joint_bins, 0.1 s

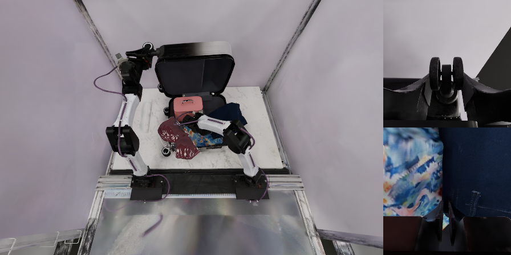R joints 49 124 95 -65 42 39, 314 -85 69, 48 -46 -75, 7 -83 55, 9. L joints 1 104 101 18 9 -89, 561 249 494, 95 -15 26, -26 -2 96, 47. Camera -169 13 963, 50 3 -87, 0 -100 -3

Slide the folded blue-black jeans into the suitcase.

126 119 121 134 119 127 0 128 128 128 128 128 128 111
